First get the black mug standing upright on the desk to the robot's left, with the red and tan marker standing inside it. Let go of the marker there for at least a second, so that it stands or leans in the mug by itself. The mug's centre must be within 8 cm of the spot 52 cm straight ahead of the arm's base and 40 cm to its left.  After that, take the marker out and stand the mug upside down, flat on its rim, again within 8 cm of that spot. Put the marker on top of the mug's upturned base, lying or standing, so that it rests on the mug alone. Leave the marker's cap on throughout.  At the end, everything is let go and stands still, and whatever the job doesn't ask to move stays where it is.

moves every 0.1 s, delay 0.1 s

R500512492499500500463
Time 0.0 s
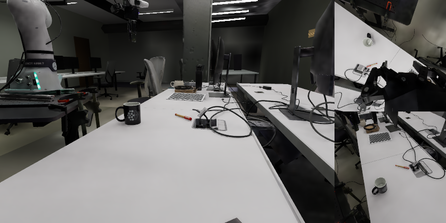C515 R451476520495599515467484593087e349366472

R501525484498500499463
R502537477498500499465
R503543470497500499475
R504543469497499499484
R504542468496499499493
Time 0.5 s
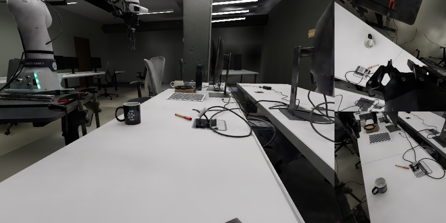C515 R450485515495599513468486594053e352366473

R505542469496499498500
R504540470496499498500
R504541469497499498500
R504541469497499498500
R504541469497499498500
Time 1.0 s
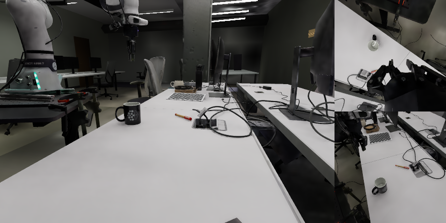C515 R451502505497600509468490594049e362366475

R504541469496498499500
R504542469496498499500
R505541469497498499500
R505542469497499499500
R505543468497499499500
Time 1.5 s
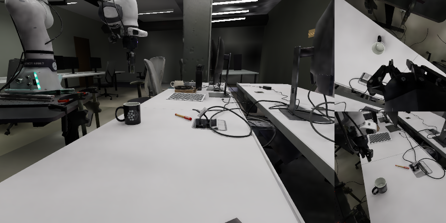C515 R451516496498600506467494594049e372368476

R504541470496499499500
R504538472497499499500
R504533476497498499500
R504527479498498499500
R505521482
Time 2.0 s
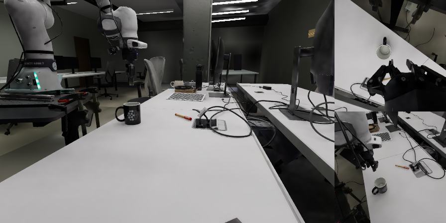C515 R452529487498600502468497595049e385373477

R505514486
R506511488499499499500
R507509490
R507509490
R507509490499499499500
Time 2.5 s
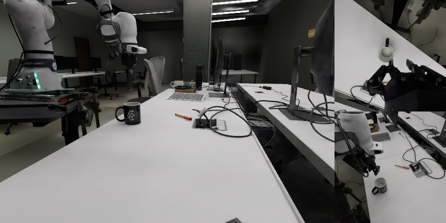C515 R451535484498600501467498595049e390375477

R507509489
R506509489
R506507490
R506504492
R506502493
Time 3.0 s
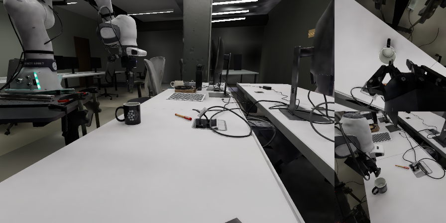C515 R451538482499600501468499595049e393377477

R506501494
R506500494
R506500494
R505500495
R503500497
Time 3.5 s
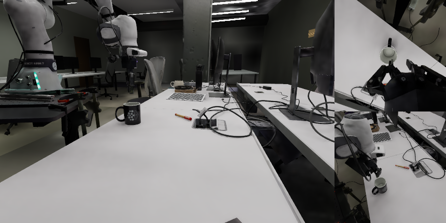C515 R452538481499600501467499594049e394377477

hold
hold
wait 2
R498513500
R497524499
R496527498
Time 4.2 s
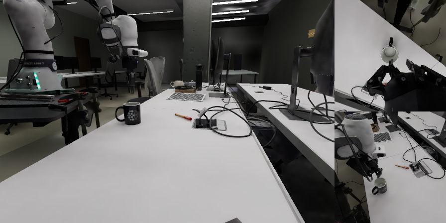C515 R453539480500600500466499594049e395378477

R497530499
R499527501
R501524502
R501520503
R501516502
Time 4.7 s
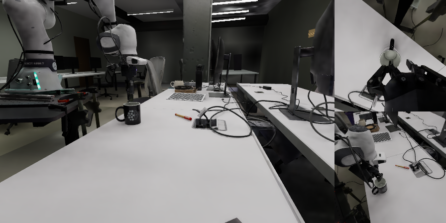C515 R452548479499600500466500594049e403384477

R501513502
R501511502
R501510503
R501510503
R500508503
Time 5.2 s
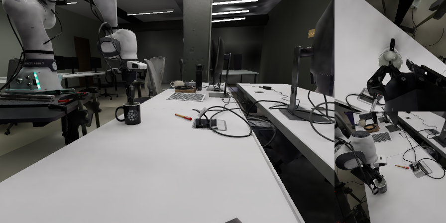C515 R452553479499600500466500594049e408388477

R500505503
R500503503
R501501503
R501500503
R500499502
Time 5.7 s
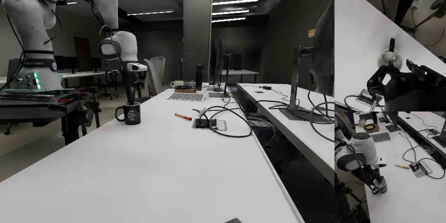C515 R452555479499600500466500594049e409389477

hold
R499499500500500500460
R499499500499500500460
R499499500499500500460
R499499500499500500462
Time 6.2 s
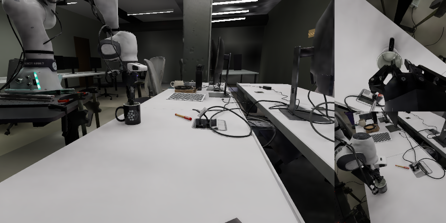C515 R452555480499600501466499594033e409389477

R499499500499500500472
R499499500499500500481
R499499500499500500490
R499499500500500500493
R499483500500498500493
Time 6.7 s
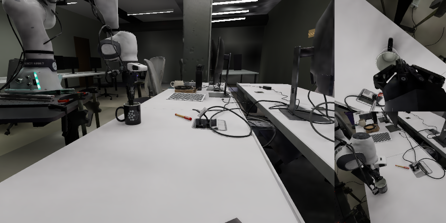C515 R452555480499600500466500594006e409389478

R499468500500496500494
R500452509500492500494
R500439518500488500494
R500444531500482500494
R499455538500477500494
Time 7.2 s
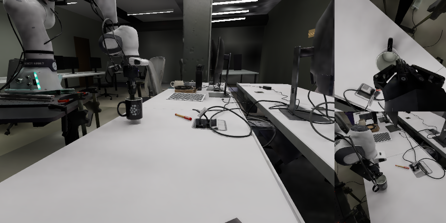C515 R454547483500600500460500591006e403384479

R497471541500474500494
R498483542500472500494
R499491542499472500494
R502493543499472501494
R506494544499472501494
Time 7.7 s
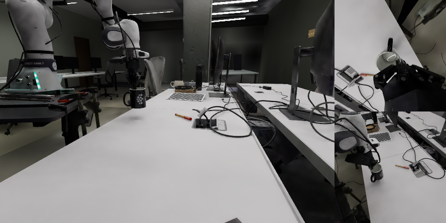C515 R453539500500600500433500574006e395379483

R510494545499471501494
R512496545499471500494
R512498545499471500494
R512499545499471500494
R512500545499472501494
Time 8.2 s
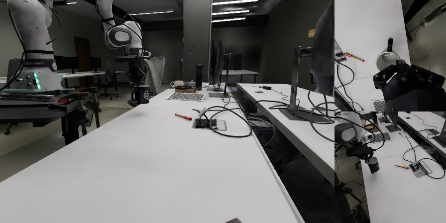C515 R454538517501600500411500546006e395380487

R512500545499472501494
R513500546499472500494
R513500546499471500494
R513500546499471500494
R513501547499471500494
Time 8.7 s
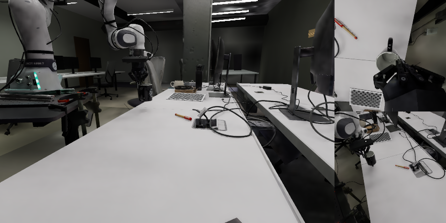C515 R455538534500600501401500512006e398383492

R514501547499471500494
R515501547499472500494
R515501547499472500494
R515501547499472500494
R515502548499472500494
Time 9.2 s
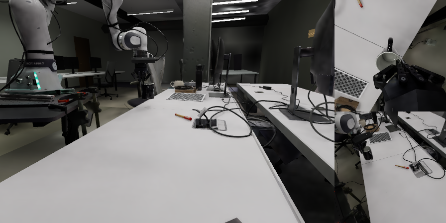C515 R457539552500600501403500477006e402388497

R515502548499472499494
R516502549499471499494
R516503549499471499494
R516503549499472500494
R517511546500474500494
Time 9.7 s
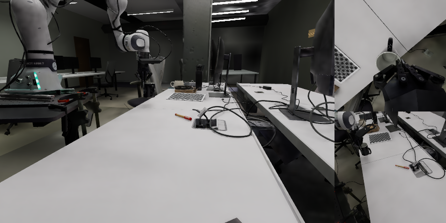C515 R458540569500600500417500444006e406395502

R517517541500477499494
R516517531500483499494
R514520521499490499494
R513520514499495499494
R513517510
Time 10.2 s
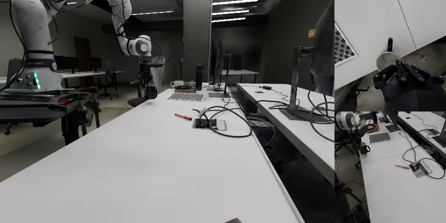C515 R459546581499600500432500427006e411404507

R513515507
R513511506
R513508504
R513507504
R513506503
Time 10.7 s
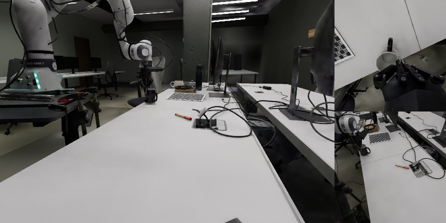C515 R459553583498600500433498426006e413409510

R513506503
R512505503
R511504502
R510504501
R510504501
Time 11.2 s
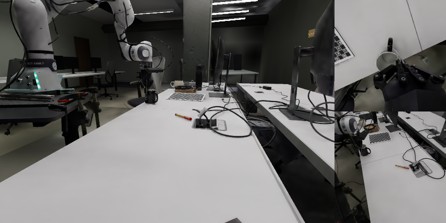C515 R460554583498600500433499426006e414411511

R510504501
R509504501
R506504500
R503503500
R500503499
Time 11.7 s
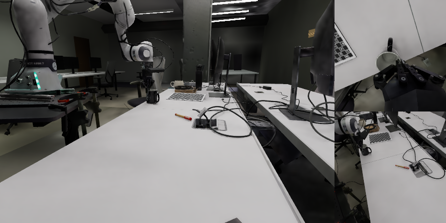C515 R463555584500600500434500425006e414412511

R499503499
R498503498
R498503498
R498503498
R498503498
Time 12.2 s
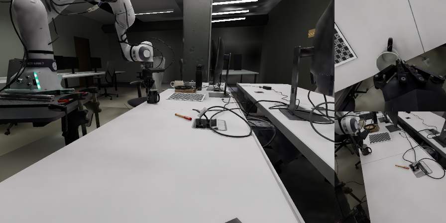C515 R463555584501600500433500426006e414412511

R498502498
R498502498
R498502498
R498502498500500501540
R498502498500500501540
R498502499500500501538
R500497501501500500530
R502492503501500499521
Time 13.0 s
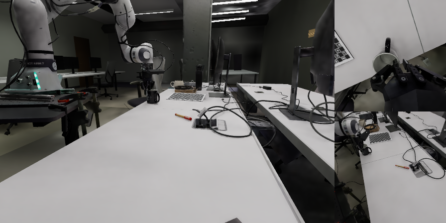C515 R462558583499600499433499426034e415413511

R503490503501500499512
R501476501499500499500
R499462500497501498500
R504451486495502497500
R509445470493503496500
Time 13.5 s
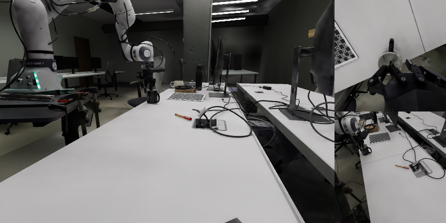C515 R465553585502600500432501426046e414411510

R512459456492503496500
R514474446492503496500
R514489442493503497500
R514499442494503497500
R514503445494503497500
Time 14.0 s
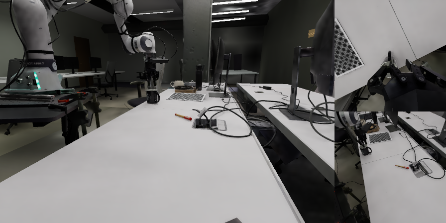C515 R473541572508599493430500429046e410402506

R515503450495503497500
R515503452496503497500
R516502454496502497500
R516503454496502496500
R516504454496502496500
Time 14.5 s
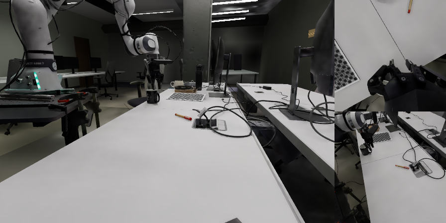C515 R482544555512598486427499431046e412402503

R515506455496503496500
R515508456496503497500
R516510456496503497500
R517512457497503497500
R518515458497502497500
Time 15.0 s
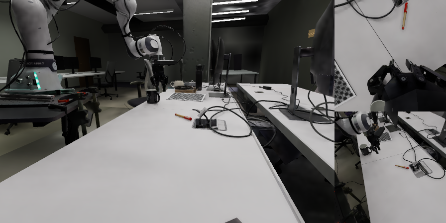C515 R490546538516596479425499434046e413402501

R518517458497502497500
R519518458497502497500
R520518460497503496500
R522517460497503496500
R524517461497503496500
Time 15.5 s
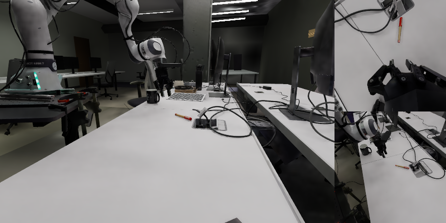C515 R498551522520594474423499436046e416405499

R524517462497502496500
R518514475498502497500
R516513478498502498500
R515512481498501498500
R515511481498501498500
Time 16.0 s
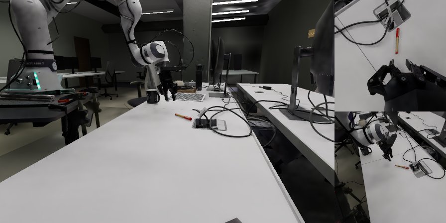C515 R504555510523593470421499438046e419409498

R514511481
R511510485499501498500
R510509488
R508508490
R508507491500501499500
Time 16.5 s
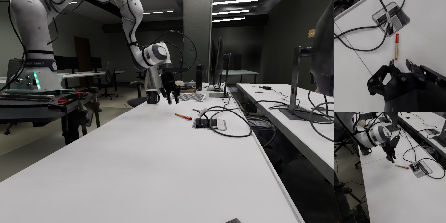C515 R508557504524591467421499439046e421412498

R507507491
R508507490499501499500
R507507490
R506506492
R504505495
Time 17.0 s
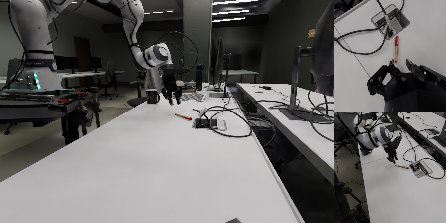C515 R510558501525591466420499440046e422413497

R503505497
R503504498
R502504498
R502504498
R501503499
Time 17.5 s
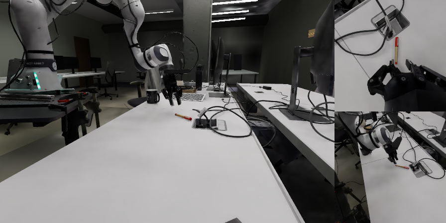C515 R511559500525591466420499440046e422414497

hold
hold
hold
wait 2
R501509501500502499500
R502517502500504499500
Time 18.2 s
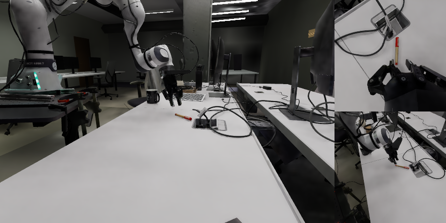C515 R511560500525591466420500440046e423415497

R503520503500504500500
R503523503
R503521503
R503518503
R502515503
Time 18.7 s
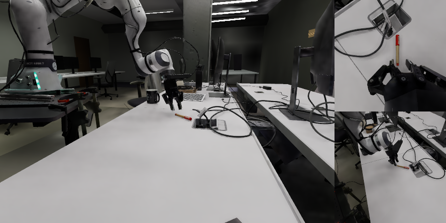C515 R512566499524591465418500442046e425420498

R502511503
R501510503
R501510503
R501511503
R500509503
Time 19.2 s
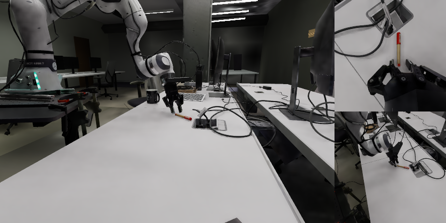C515 R512570500524591465418500443046e426424498

R500506503
R500504502
R500501502
R500501502
hold
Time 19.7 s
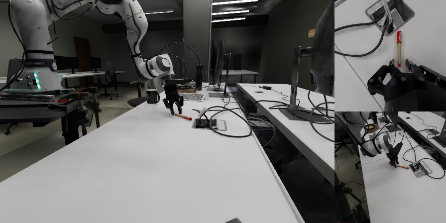C515 R512572500524591465418500443046e426426498

hold
hold
hold
hold
hold
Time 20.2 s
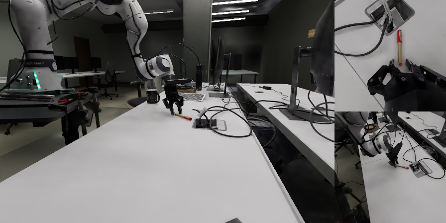C515 R512572501524591466418500443046e426426499

R501499498
R501499498499500500460
R500499498499500500460
R500499499499500500460
R499499500500500500466
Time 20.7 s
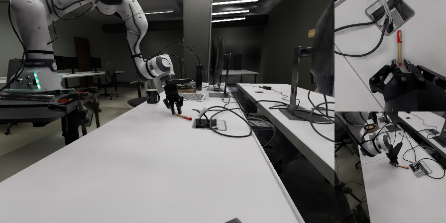C515 R512572500524591465417500444029e426426499

R499499500500500500475
R499499499500500500485
R499499499500500500490
R499499499500500500490
R498485501503500503490
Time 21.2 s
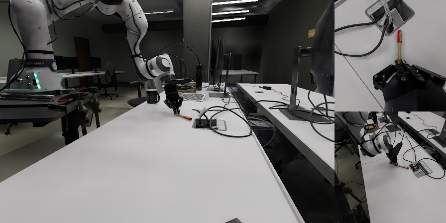C515 R512572500524591465418500443010e426425499

R497470503506499505490
R495449508510499508490
R491431510513499511490
R482423519515499512490
R474421527516498513490
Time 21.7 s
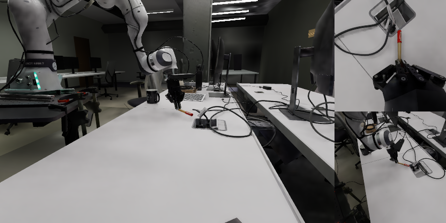C515 R514562504519594473418500443010e425419493

R468435534514497512490
R464450537512497511490
R464463537511497510490
R466472538510498509490
R468476537510498509490
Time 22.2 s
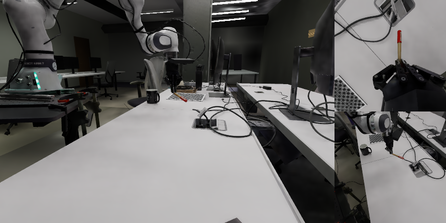C515 R507542517507599490418500442010e421404484

R471476536510498509490
R472475536510498508490
R473474535510498508490
R473473535510498508490
R473473535510498508490
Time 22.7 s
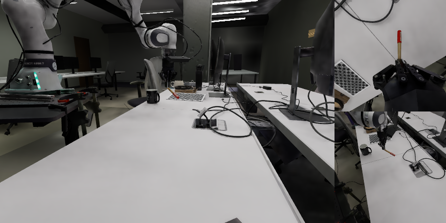C515 R498537534496600503419499441010e419402482

R474473535510498508490
R474473534509498508490
R475473534509498507490
R476473535510498507490
R477472535510498507490
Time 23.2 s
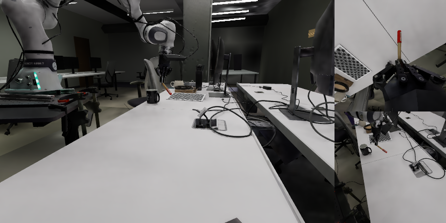C515 R489531550487598516420499440010e418400481

R478472535510497508490
R479473535510497508490
R481473536510498507490
R481476538510498507490
R481479539510498508490
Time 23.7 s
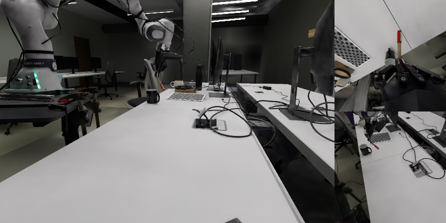C515 R480523565477594527421499439010e418400481

R482481540511498508490
R483485541511498508490
R483488542512498508490
R484490542512498508490
R490492529509499506490
